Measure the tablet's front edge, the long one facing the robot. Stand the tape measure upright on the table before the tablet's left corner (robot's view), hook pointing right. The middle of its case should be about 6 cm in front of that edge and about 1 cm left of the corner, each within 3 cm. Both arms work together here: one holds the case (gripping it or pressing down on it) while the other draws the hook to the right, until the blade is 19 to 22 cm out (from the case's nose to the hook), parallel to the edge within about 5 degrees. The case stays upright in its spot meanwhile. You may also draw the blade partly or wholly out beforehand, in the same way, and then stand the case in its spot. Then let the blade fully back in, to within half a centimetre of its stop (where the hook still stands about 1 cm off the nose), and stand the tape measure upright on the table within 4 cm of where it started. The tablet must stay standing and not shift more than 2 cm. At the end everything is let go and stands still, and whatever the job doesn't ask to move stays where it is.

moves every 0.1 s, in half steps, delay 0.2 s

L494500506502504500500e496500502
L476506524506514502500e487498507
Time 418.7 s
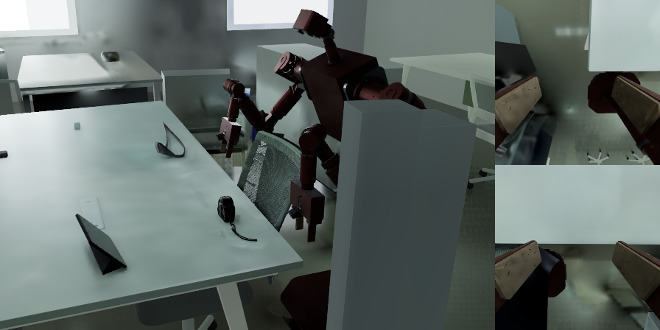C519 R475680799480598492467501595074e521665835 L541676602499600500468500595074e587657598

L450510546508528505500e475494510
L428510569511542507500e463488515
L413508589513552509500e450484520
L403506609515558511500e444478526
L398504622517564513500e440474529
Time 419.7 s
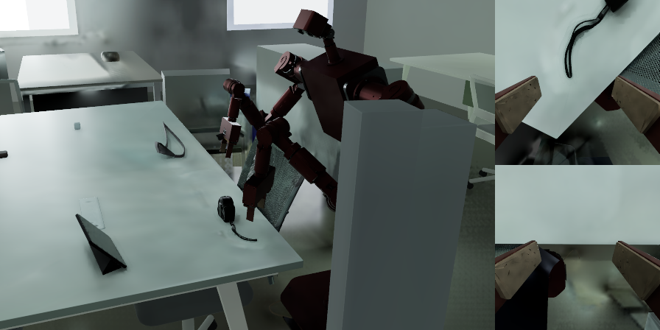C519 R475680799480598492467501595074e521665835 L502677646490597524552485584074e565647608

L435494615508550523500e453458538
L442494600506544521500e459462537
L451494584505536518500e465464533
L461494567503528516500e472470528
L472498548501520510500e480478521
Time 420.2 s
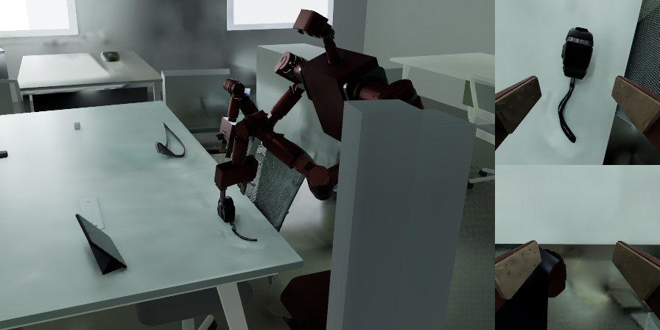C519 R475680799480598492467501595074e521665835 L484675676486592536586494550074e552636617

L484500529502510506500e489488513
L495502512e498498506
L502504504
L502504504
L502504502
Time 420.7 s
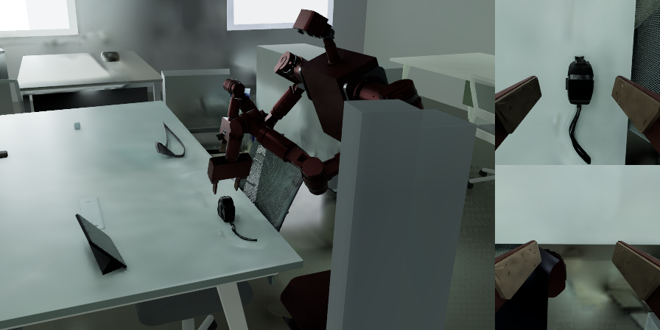C519 R475680799480598492467501595074e521665835 L478674685483591538592500539074e548631621

L502504502
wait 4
L502512504
L502524506
L502526506500502500500
L502526506500502500492
L502526506500500500492e500500496
L502526506e500498494
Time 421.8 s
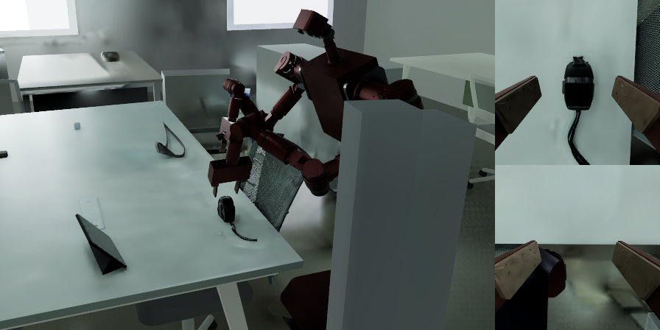C519 R475680799480598492467501595074e521665835 L479678686483591539592500538072e549633622

L500518502
L500518500
L500520500
L500520500
L500518500
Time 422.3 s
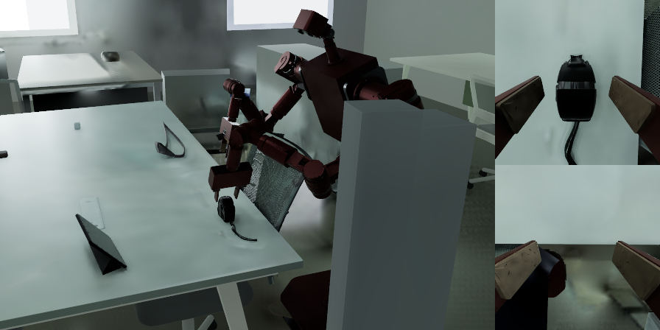C519 R475680799480598492467501595074e521665835 L479684688483590539593500538068e549634621

L502516500e498494494
L500508500e495490492
L500508500500500500495
L500510500500502500495
L500510500
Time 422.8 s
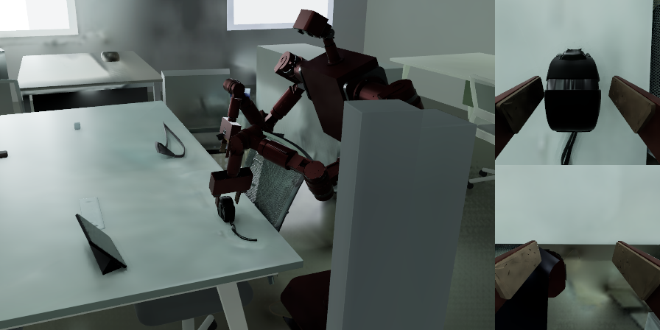C519 R475680799480598492467501595074e521665835 L479688688484591539593500538066e550634621

L500510500
L500510500
L500508500
L500506500e496492494
L500506500e497490492
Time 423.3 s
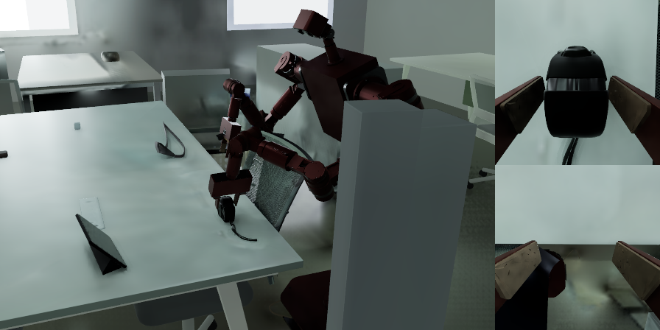C519 R475680799480598492467501595074e521665835 L479690687484591539593500537064e550634621

L500504498500498500467
L500500498500498500467
L500500500500500500488
L500500500500500500488
L500500500500500500488
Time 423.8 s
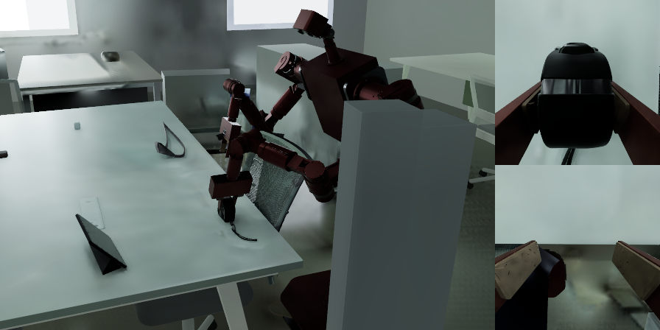C519 R475680799480598492467501595074e521665835 L479691688484591539593501538044e550634620

L500488500
L500476500
L500484500
L498494500
hold
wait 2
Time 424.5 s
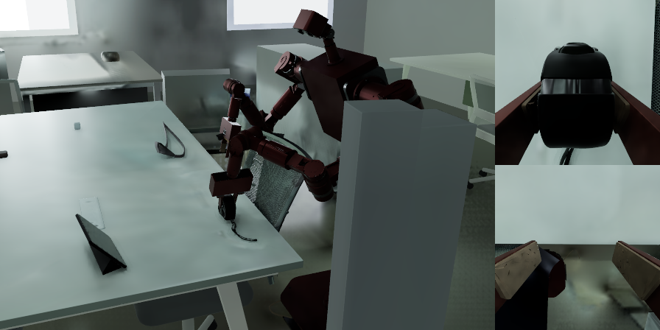C519 R475680799480598492467501595074e521665835 L479689687484591539593500537044e549633620

hold
L501500510
L500500520500502500490
L500500522
L500500520500502500490
L501500512
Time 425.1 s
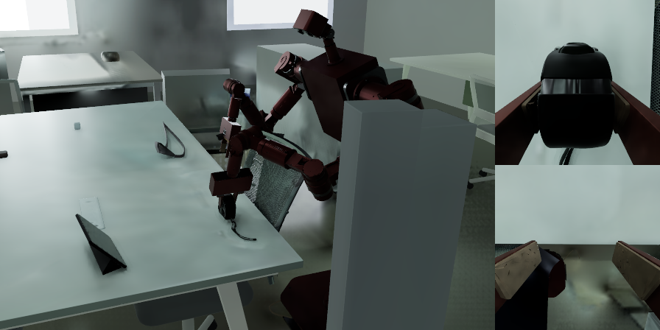C519 R475680799480598492467501595074e521665835 L479689689485591539593500537044e549633621

L499500510
L499500512500502500490e490484501
L499498514e490482501
L497498510
L499500510500502500490
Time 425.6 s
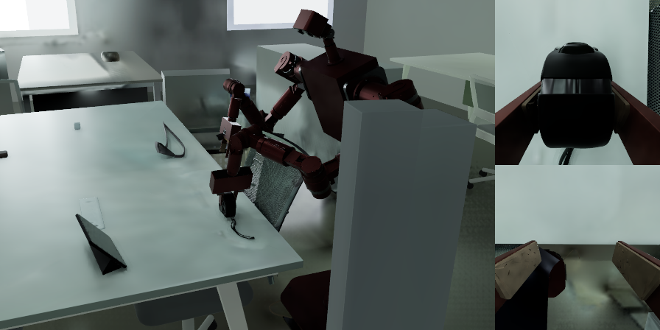C519 R475680799480598492467501595074e521665835 L480689694486591539594500535044e548631623

L501500510
L501498510
L499500510
L499500508
L500502504e492486495
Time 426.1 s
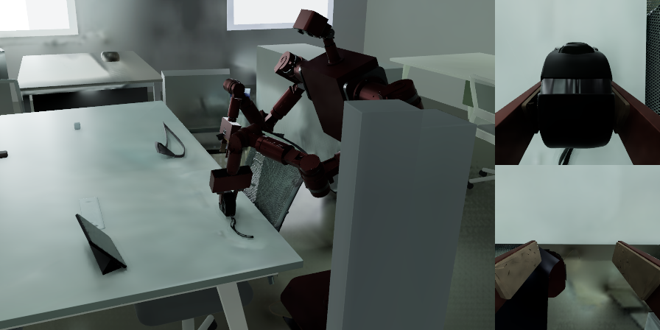C519 R475680799480598492467501595074e521665835 L480689695486591539594500534044e547630624

L500504504e492486495
L498502502
L500504502500502500490
L500504502
L500504502
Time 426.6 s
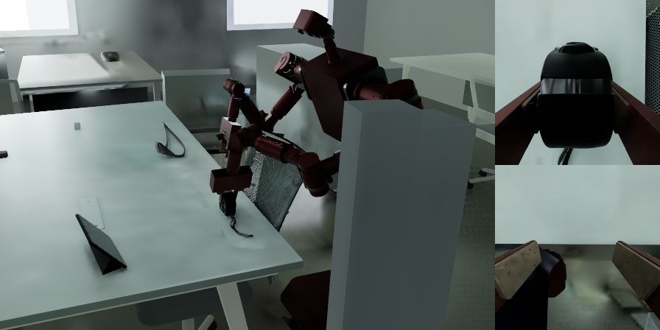C519 R475680799480598492467501595074e521665835 L480690697486591539594500534044e546628624

L500504502
L500504502
L500504502e494490496
L500504504e494488496
L498502504
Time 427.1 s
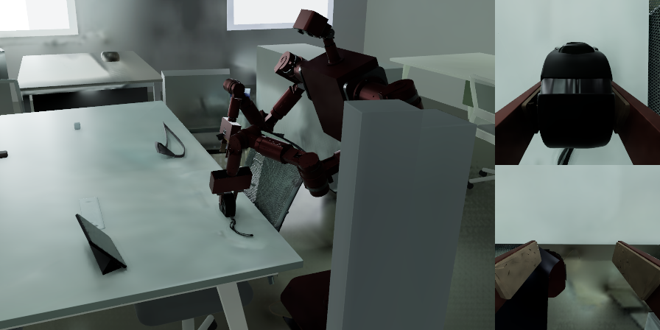C519 R475680799480598492467501595074e521665835 L480691697486591539594500534044e546628624

L500504502
hold
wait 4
R500502496500496500500e500500500
R497504484498488498500e498500498
R494510469494478498500e494500494
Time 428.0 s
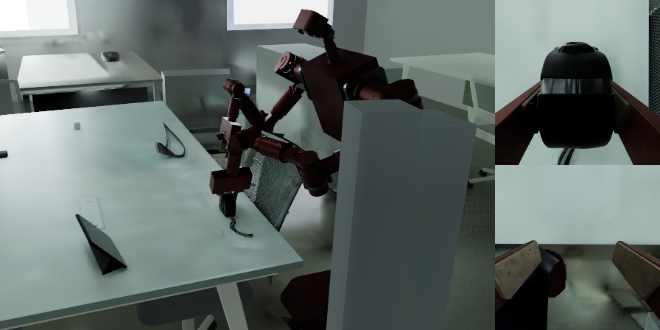C519 R475680799480598492467500594074e521665835 L480692698486591539594500533044e545627624

R494514453492466497500e494500494
R497518438490456495500e491498491
R498520426486448495500e489498487
R501520416482444497500e489498487
R505520406478442496500e487498485
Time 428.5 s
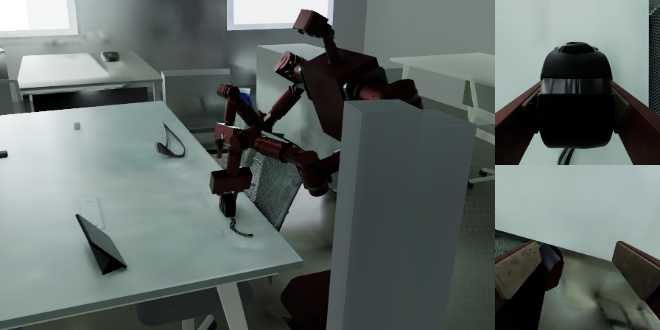C519 R474683788487597481440507580074e519664834 L480692698486591539594500533044e545627624

R508520402476440496500e485498483
R512518399472440498500e485496483
R514514397468442499500e485496485
R514512399466446501500e485496485
R514508405464452503500e485496485
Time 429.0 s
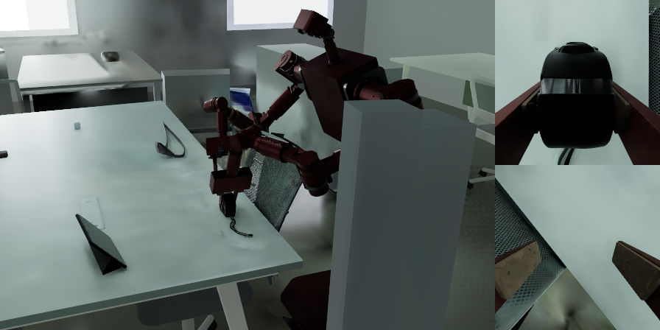C519 R476689762507590458407522531074e516664830 L480692698486591539594500533044e545627624

R511506409462458503500e485496485
R505504416463464505500e485494485
R498502424465472507500e485494485
R493504431467478507500e487494485
R487506441469484508500e487494487
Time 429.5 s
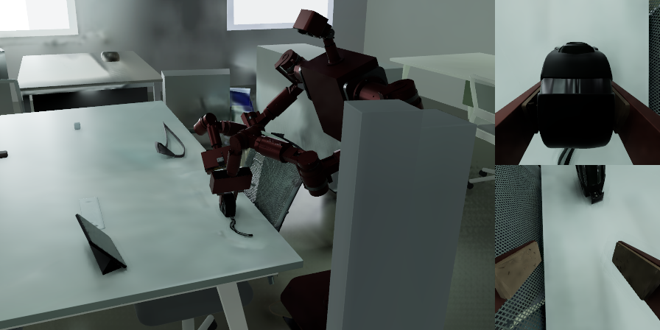C519 R478691738525573436403519483074e512663826 L480692698486591539594500533044e545627624

R482504450473488508500e487494489
R479506460477492508500e489494489
R478506468481496509500e491496491
R480506476487498507500e492496493
R485506483492500505500e494496494
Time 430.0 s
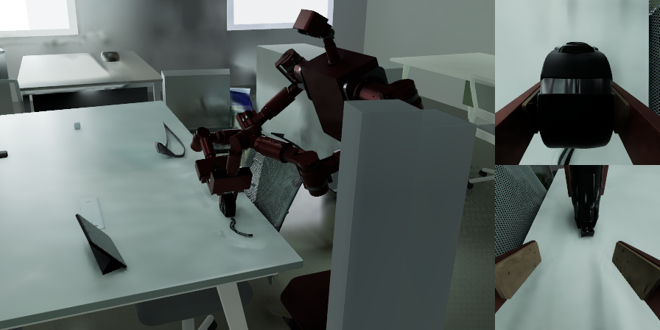C519 R474692724529557423406504467074e508661823 L480692698486591539594500533044e545627624

R491502489494500502500e498498498
R496500498e498500498
hold
hold
hold
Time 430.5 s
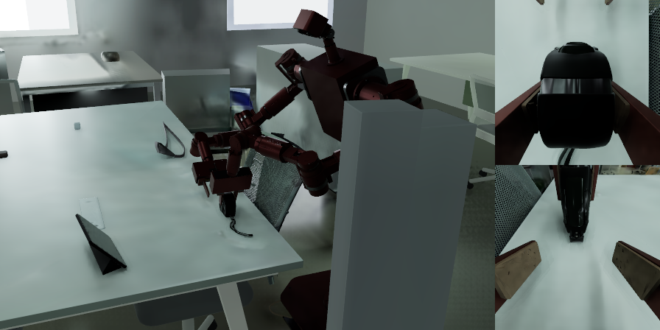C519 R471693721528553420406500467074e507661822 L480692698486591539594500533044e545627624

hold
R505504490500500500487
R507508485500500500487
R507510483500500500495
R505510484
R505508486500500500485e514508477
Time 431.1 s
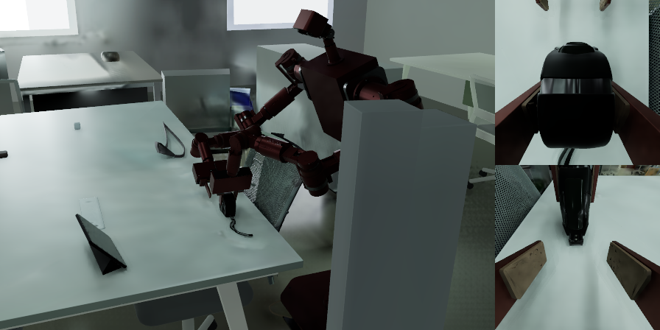C519 R472694719528553420406500467062e508661820 L480692698486591539594500533044e545627624

R505506488500500500485e516508477
R507506487500500500495
R505506488
R505504490
R503504492
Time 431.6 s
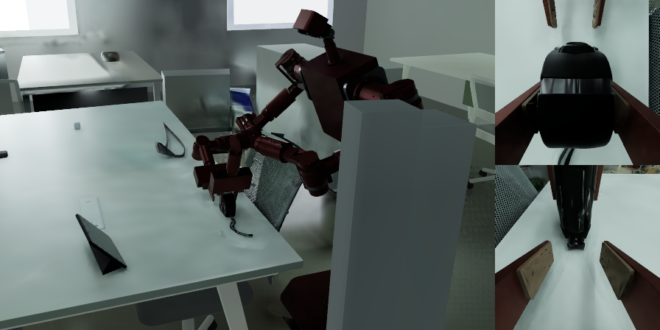C519 R473696715528553420406499467047e510662816 L480692698486591539594500533044e545627624

R503504492
R502504494e512504481
R502502496e514506481
R504502496500500500489
R502502496500500500489
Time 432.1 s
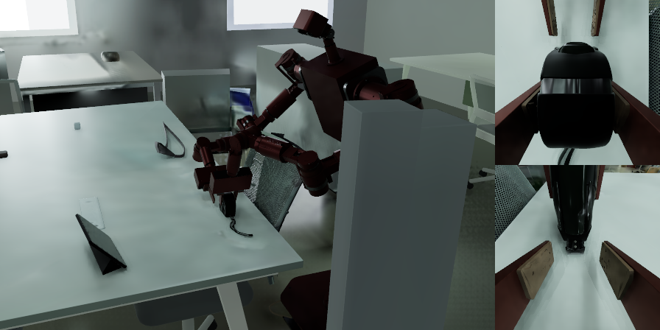C519 R473697713528553420406499467047e511663813 L480692698486591539594500533044e545627624

R502502494
R502502494
R502502496
R500504496
R500502496e509502483
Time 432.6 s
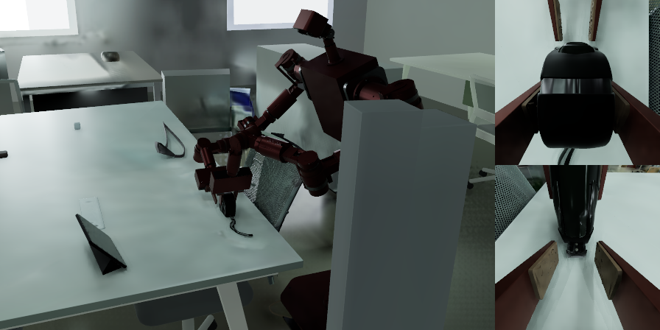C519 R474697712528553420406499467036e512663812 L480692698486591539594500533044e545627624

R502502496e511504483
R504502496
R502502496
R500502496
R502502496
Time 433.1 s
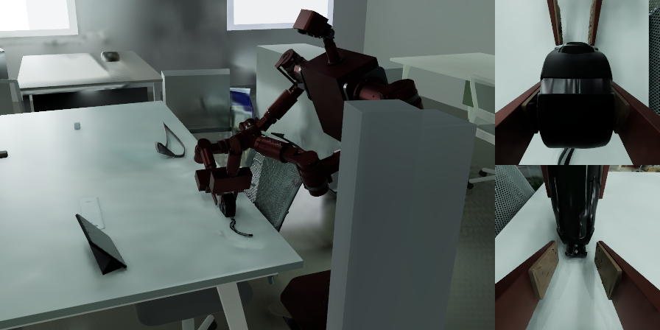C519 R474698711528553420406499467036e513664809 L480692698486591539594500533044e545627624

R502502496
R502502496
Re507502489
Re507502489
hold
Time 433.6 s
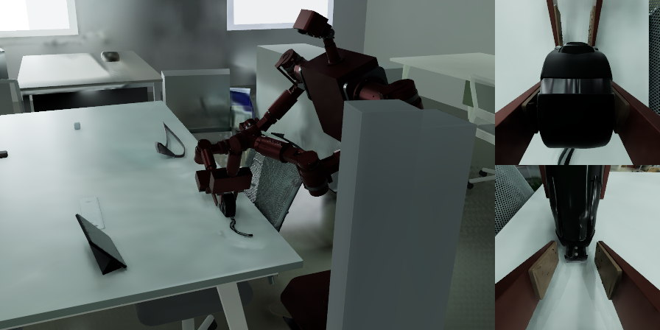C519 R475698710528553420406499467036e514664809 L480692698486591539594500533044e545627624

hold
hold
R500500502500500500464
R500500502500500500464
R500500500500500500478
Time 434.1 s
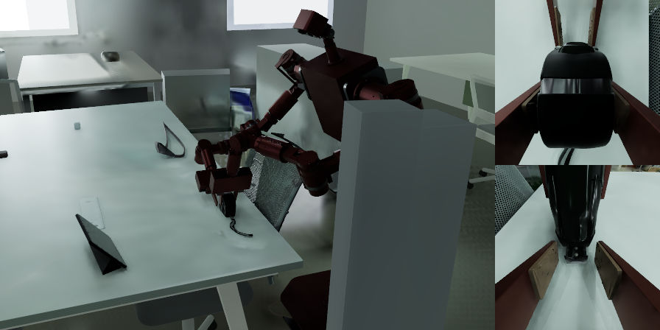C519 R475698710528553420406499467030e514664807 L480692698486591539594500534044e545627624

R500500500500500500478
R500500500500500500478
R495500512
R492500521
R492500523
R490502525
R490500527
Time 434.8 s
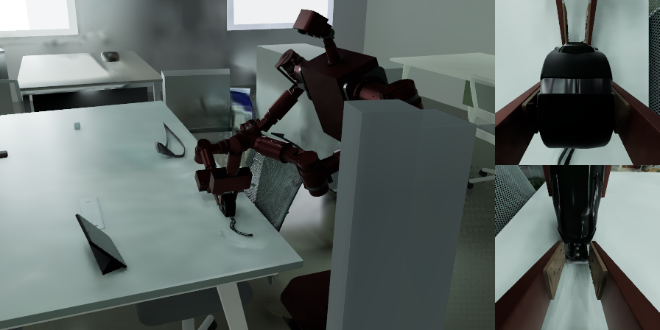C519 R474698712528553420406499466023e514664809 L479692698486591540594500534044e545627624

R490500527
R493500517 Le494488496
R493500517 Le494486496
R492500523e504502500
R490500527e504502502
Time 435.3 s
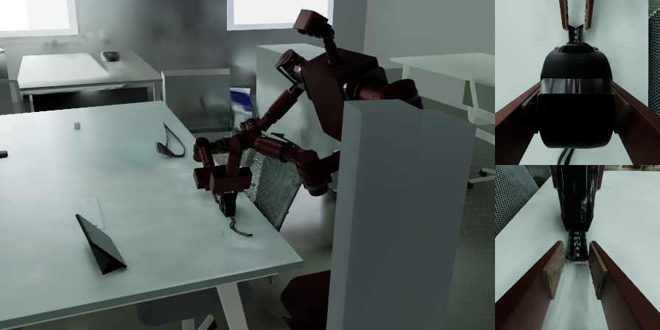C519 R472698718528553420406499466023e514664812 L479692699486591540594500534044e545626624

R495502518
R495500518
R492500523
R490500527
R493500517
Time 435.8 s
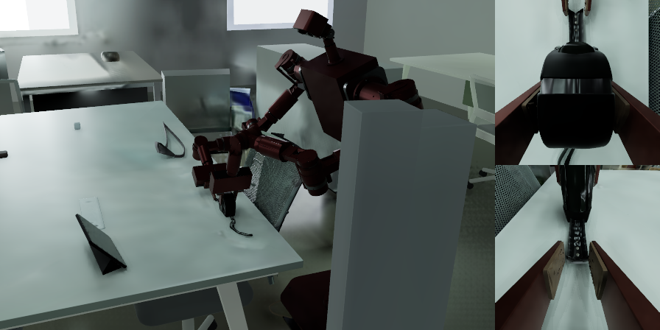C519 R470698724528553420406499466023e514664813 L479692699486591540594500534044e545626624

R493500517
R492500523 Le494486496
R490500527 Le494486496
R493500517
R495500518e502500498
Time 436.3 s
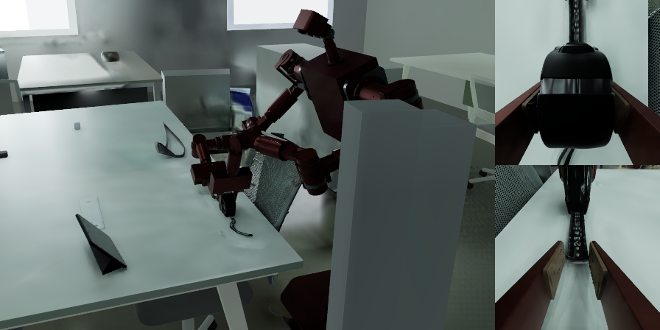C519 R468698730528553420406499466023e513663817 L479692699486591540594500534044e544625623

R492500523e502500500
R490500525
R493500517
R493500517
R492500523
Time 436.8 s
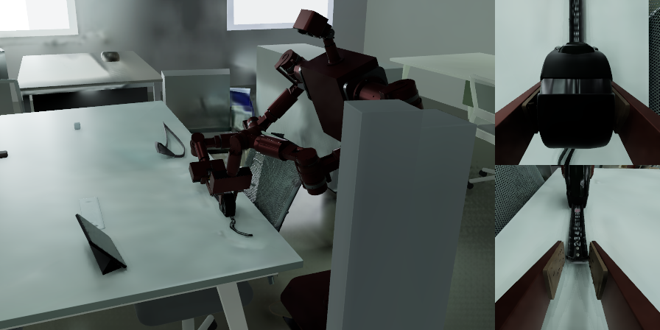C519 R466698735528553420406499466023e513663818 L479692699486591540594500534044e544624623

R492500527
R495500518
R493500517 Le494488498
R492502523 Le494486496
R490500527
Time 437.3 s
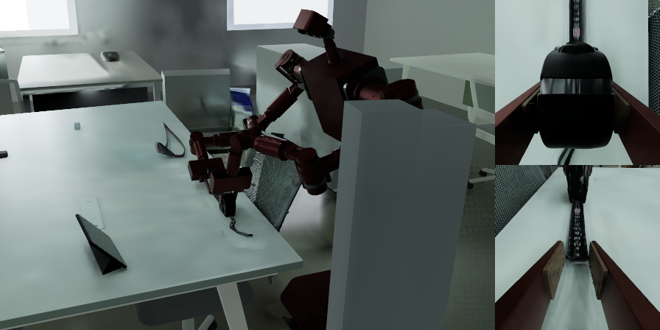C519 R465698740528553420406499466023e512663821 L479692699486591540594500534044e544624623

R493500517
R493500517
R492500523
R490500527
R493500517
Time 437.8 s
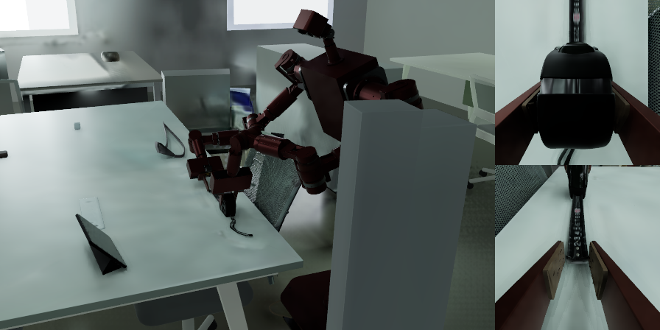C519 R463698746528553420406499466023e511662823 L480692699486591540594500534044e543623622

R494500520e500498498
R492500525e498498500
R490500525
R493500515
R493500517
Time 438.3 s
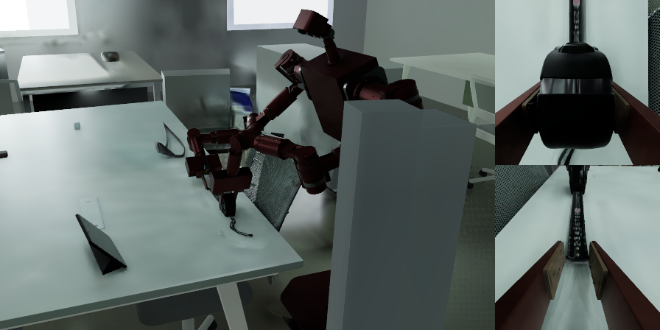C519 R461698752528553420406499466023e510661825 L479692699486591540594500534044e543622622

R492500523 Le496488498
R494500522 Le494488498
R497500510
hold
R500500500500500500517
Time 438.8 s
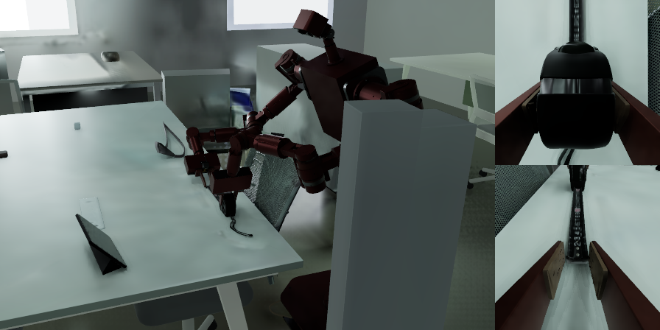C519 R459698757528553420406499466023e509660827 L480692699486591540594500534044e543621622

R500500500500500500517
R500500500500500500509
hold
hold
hold
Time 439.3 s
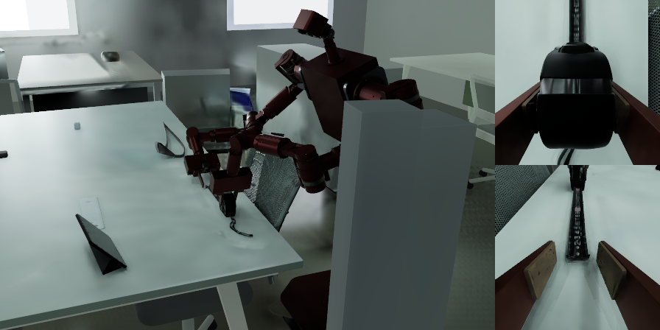C519 R459699757528553420406499466040e508660828 L480692699486591540594500534044e543621622

R495494510
R492486519
R493488517
R495486512
R495480512
R495478512
R497476508 L500492500
